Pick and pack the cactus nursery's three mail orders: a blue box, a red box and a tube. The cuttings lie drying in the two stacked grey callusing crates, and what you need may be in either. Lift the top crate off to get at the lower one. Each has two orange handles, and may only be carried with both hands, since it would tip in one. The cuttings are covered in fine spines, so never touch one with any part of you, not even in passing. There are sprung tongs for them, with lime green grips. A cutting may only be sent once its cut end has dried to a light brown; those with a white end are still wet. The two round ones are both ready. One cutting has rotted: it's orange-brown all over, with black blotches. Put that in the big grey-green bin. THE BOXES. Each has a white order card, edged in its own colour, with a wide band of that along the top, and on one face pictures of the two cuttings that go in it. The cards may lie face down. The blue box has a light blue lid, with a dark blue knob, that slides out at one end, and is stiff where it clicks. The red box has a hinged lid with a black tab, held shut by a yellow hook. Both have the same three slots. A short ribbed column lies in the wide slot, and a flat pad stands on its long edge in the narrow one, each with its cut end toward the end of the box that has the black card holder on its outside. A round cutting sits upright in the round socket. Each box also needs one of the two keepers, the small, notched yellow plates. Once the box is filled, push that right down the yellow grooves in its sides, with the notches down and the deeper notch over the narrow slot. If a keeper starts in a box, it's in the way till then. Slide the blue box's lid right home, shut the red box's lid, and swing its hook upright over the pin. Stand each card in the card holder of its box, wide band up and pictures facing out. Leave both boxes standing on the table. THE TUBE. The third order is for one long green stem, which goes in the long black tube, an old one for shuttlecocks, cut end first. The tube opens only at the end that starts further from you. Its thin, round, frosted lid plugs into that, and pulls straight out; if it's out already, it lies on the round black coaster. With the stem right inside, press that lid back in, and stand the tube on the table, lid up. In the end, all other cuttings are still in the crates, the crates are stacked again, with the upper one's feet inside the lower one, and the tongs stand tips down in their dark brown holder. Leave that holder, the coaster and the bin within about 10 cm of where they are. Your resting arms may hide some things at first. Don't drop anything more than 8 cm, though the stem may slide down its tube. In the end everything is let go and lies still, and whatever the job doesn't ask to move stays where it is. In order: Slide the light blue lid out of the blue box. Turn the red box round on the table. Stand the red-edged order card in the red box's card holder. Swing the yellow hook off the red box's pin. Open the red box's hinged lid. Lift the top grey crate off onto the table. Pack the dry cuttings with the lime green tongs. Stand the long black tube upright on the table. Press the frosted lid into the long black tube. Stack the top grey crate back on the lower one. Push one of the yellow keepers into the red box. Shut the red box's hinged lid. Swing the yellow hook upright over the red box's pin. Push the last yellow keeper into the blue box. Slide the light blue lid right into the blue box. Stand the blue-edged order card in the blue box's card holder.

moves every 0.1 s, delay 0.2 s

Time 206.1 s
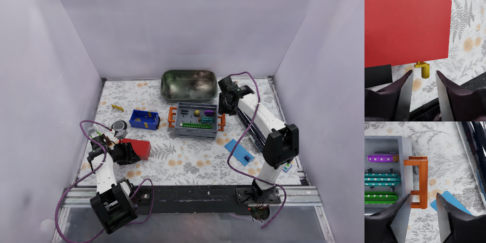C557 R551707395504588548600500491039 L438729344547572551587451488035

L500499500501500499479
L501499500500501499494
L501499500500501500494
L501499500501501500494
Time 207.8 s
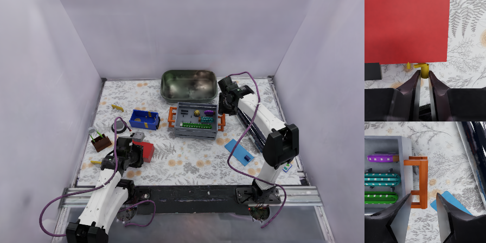C557 R551707395504588548600500491039 L445730341519583553597493477012

L491505509507490521490
L491506510507490521490
L492505509508490521490
L492504509508490521490
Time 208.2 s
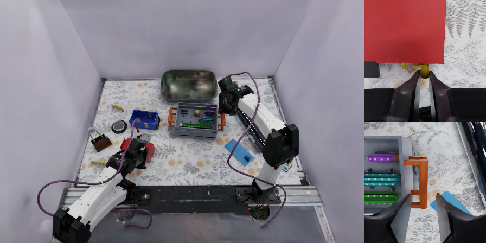C557 R551707395504588548600500491039 L447731341505583555596511476012

L491503508509490520490
L491502508509490520490
L491501508510491520490
L491500508510492520490
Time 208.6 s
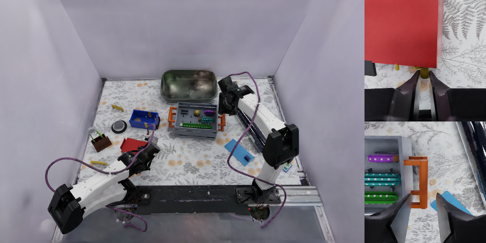C557 R551707395504588548600500491039 L448734341489581557593529476012

L490499507511492520490
L490496507510493514490
L490494507509493509490
L490492506508494505490
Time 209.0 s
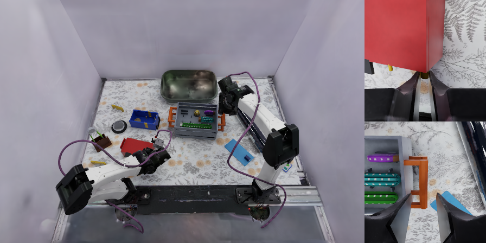C557 R551707395504588548600500491039 L448737341473576560586547479011

L491491506507494503490
L492491506507495503523
L492491506507495503523
L493491506507496503521
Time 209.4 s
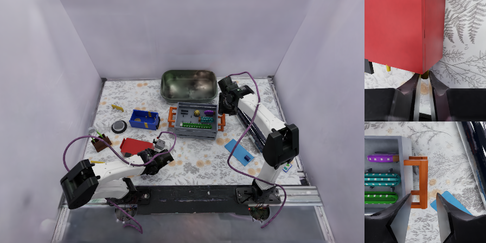C557 R551707395504588548600500491039 L448737341472575560586548481012

L495493506505498503500
L498494505504499502500
L501496504
L501497503
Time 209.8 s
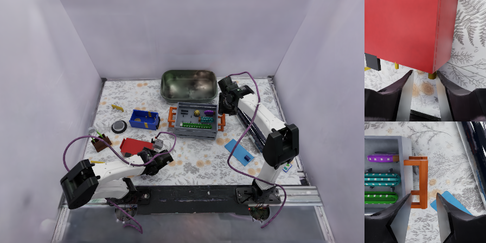C557 R551707395504588548600500491039 L446735342467571562585551486033

L504491496
L507485488
L509480482
L509479477
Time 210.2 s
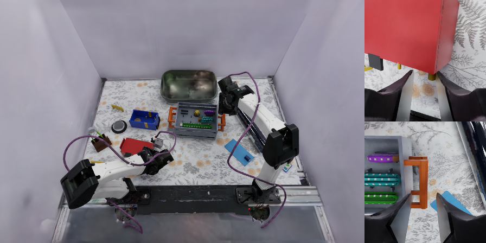C557 R551707395504588548600500491039 L447733342467570564585551488033

L501488481497498501500
L495495486497498502500
L491501491497497502500
L493503493497498502500
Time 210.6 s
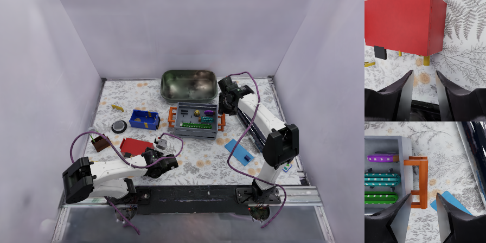C557 R551707395504588548600500491039 L451727338469569566585550487033

L496503494497499501500
L497503495
L498503496
L499503496
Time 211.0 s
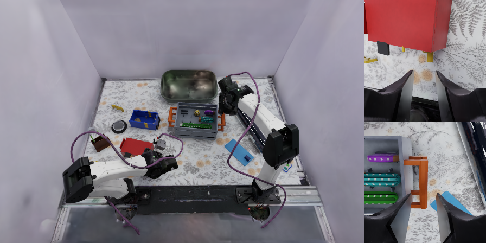C557 R551707395504588548600500491039 L450727337467569565585551488033

L499503496
L500503497
L500503497
L500503498
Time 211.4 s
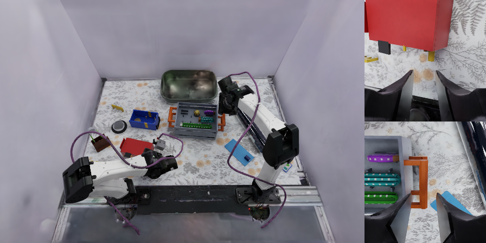C557 R551707395504588548600500491039 L449727337467569564585552488033

L500502498
L499502499
hold
hold
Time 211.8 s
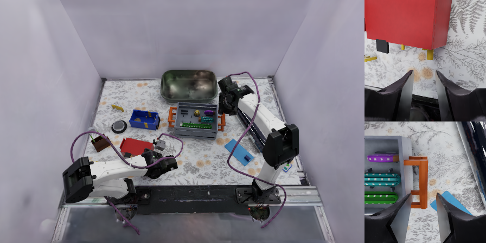C557 R551707395504588548600500491039 L449727337467570563585551487033

hold
L496498500496494498500
L493496500491488496500
L491492501487483494500
L493488501486481492500
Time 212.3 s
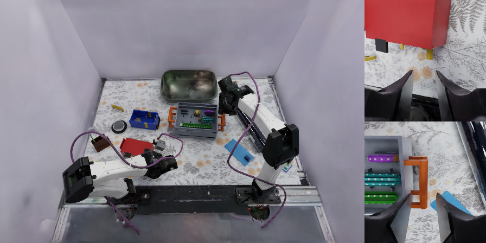C557 R551707395504588548600500491039 L448728336465572560586550490033

L497486501486482490506
L496487499485483489506
L495487498485484487507
L495487499486484486500
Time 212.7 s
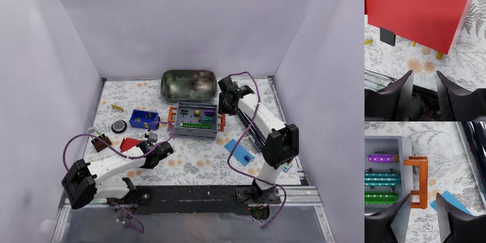C557 R551707395504588548600500491039 L445725337460582541591541506039

L496487499487485485500
L497486500489485483500
L498485500491485482505
L498485501492485481505
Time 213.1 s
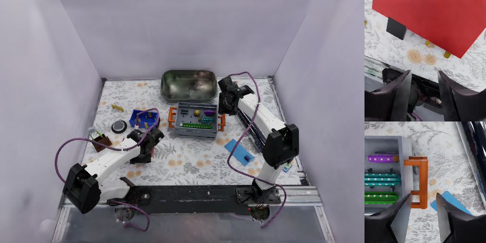C557 R551707395504588548600500491039 L441723337465591523593531522041

L498484501494486480506
L498483502496486479500
L499484503499486479500
L499484504502486478500
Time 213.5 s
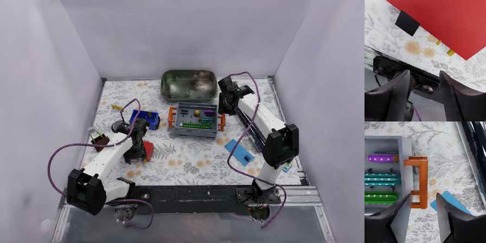C557 R551707395504588548600500491039 L438720337477597509590518540048

L499486505505487478500
L499487506507487478500
L499490508509487479500
L499493508510487479500
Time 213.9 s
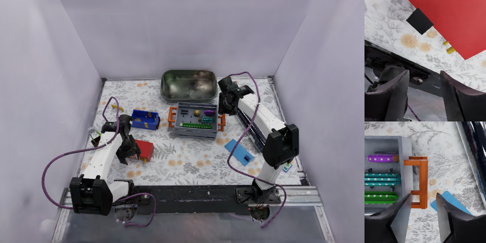C557 R551707395504588548600500491039 L434718337493600506581502558048

L499497508512487480500
L499502507513487480500
L499504508515488481500
L497503511518488483500
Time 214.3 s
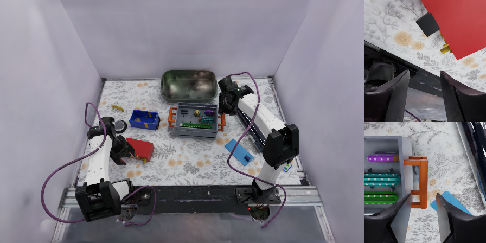C557 R551707395504588548600500491039 L432718337509599513567485573048

L496502514520488485500
L495501515522488486500
L494500515524488488500
L493499516525487490500
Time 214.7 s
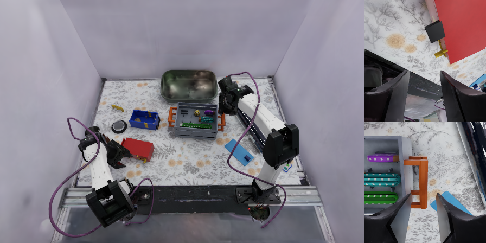C557 R551707395504588548600500491039 L429721336519594527547467582048

L496497515520493494500
L496496515520495496500
L495496515520495497500
L494498513519494497500
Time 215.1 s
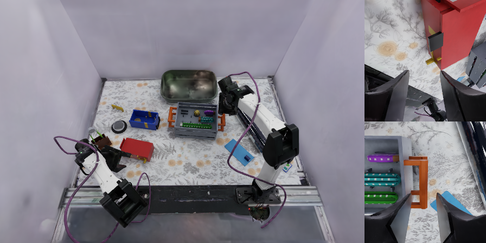C557 R551707395504588548600500491039 L428722338521588543531452582048

L492497512520492498500
L492495513521493500500
L492496512521493500500
L494494511517497501500
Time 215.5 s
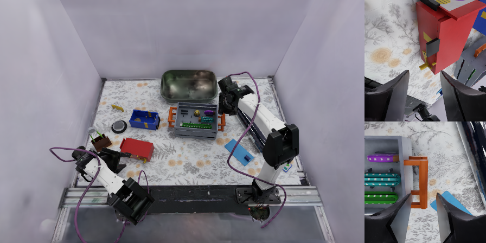C557 R551707395504588548600500491039 L426724338518581555518442579048

L497493511514501502500
L498492510510503503500
L498494509509503503500
L498494507508503502500
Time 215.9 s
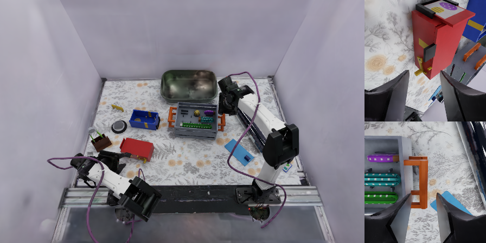C557 R551707395504588548600500491039 L425724339515576563514435575048

L499494507507503502500
L499495506506503502500
L499497504504502501500
L499498502
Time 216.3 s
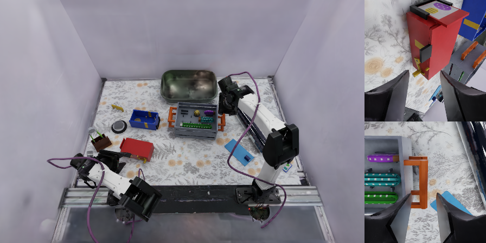C557 R551707395504588548600500491039 L425723341515573567516432571048

hold
hold
hold
hold
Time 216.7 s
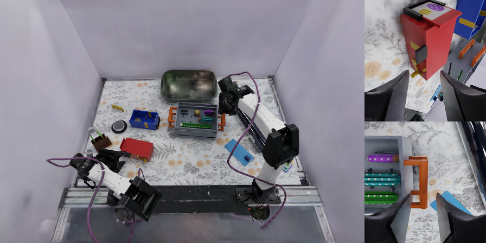C557 R551707395504588548600500491039 L424722341515571568518430569048

hold
hold
hold
L502507508
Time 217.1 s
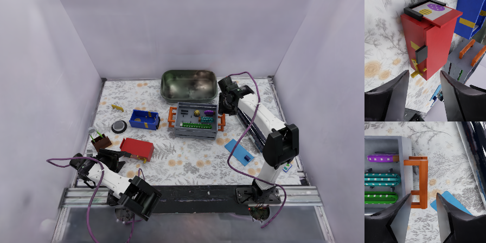C557 R551707395504588548600500491039 L424723341516571568517430569048

L504514517
L505518521
L502519522
L494506522498495503500
L492497521497494504500
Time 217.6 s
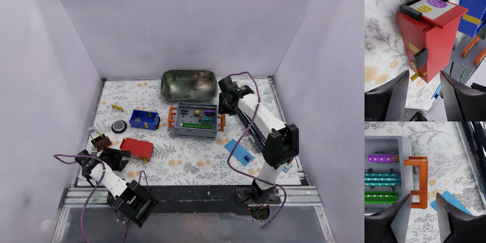C557 R551707395504588548600500491039 L429727345521571567520430568048

L492484518493495505495
L491472515490494506495
L488463516488494507490
L491463515486494507493
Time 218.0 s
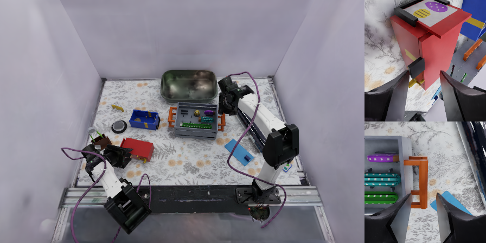C557 R551707395504588548600500491039 L429726349520575563521434572044

L495469515484494506489
L497473516483493506493
L498475519483493506489
L498476521484492507493
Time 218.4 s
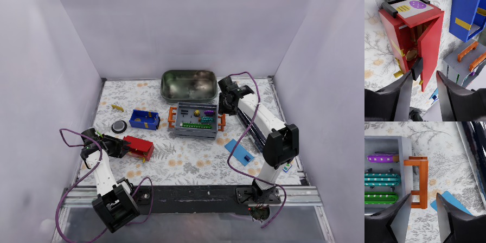C557 R551707395504588548600500491039 L429716354517583553525444579032

L498480523484492507491
L499481525485493508495
L499485526485493508500
L499489527485493508500
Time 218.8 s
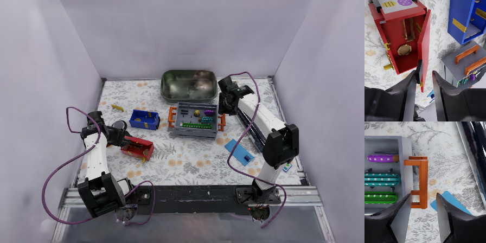C557 R551707395504588548600500491039 L431710362514591539526459587021

L499495526483493509511
L500500526481494510511
L500506525481494510517
L500509523482495510510
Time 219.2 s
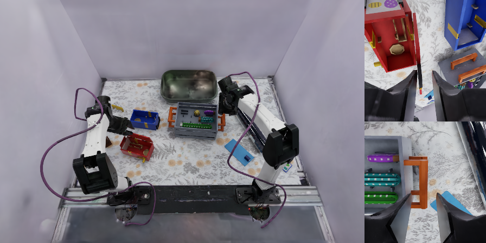C557 R551707395504588548600500491039 L433709372510597523527475593031

L499512519483495510515
L499512518484495510509
L500515516484496510515
L500518513484496510509
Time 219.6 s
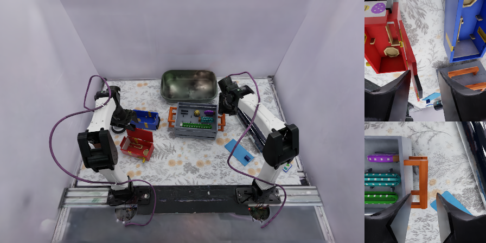C557 R551707395504588548600500491039 L434714381506600507527492596048

L498511505488497509507
L498503505491497508500
L497495505493497508500
L497477505494498507500
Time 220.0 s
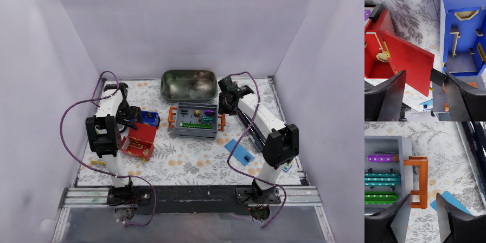C557 R551707395504588548600500491039 L436721386503600495527504596057

L498466503495498507500
L498469496496498506500
L498477491496498506500
L498490487495499506500
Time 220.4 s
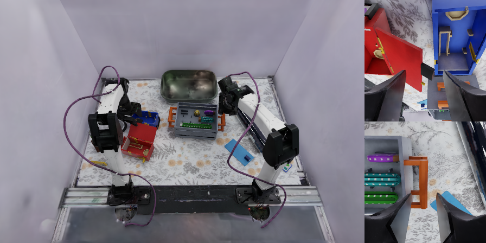C557 R551707395504588548600500491039 L436715391502600495526505596057

L498493489496499506500
L497494493497499506500
L497494495498499506500
L497494496499499505500
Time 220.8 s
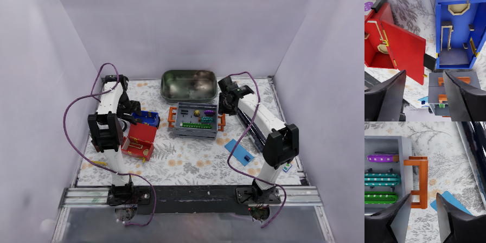C557 R551707395504588548600500491039 L436714389502600491526508596057

L498495498500499504500
L498497499
L499497500
L500497501
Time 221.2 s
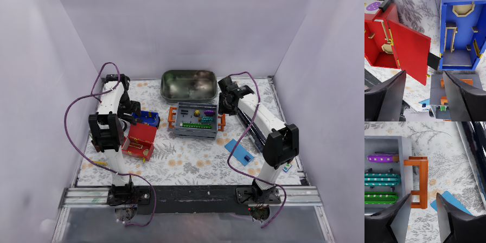C557 R551707395504588548600500491039 L435713388497599489524511596057

L500498501
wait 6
L508494503504508500500
L516489506506515500500
L523484508509522501494
L526480510511526502494
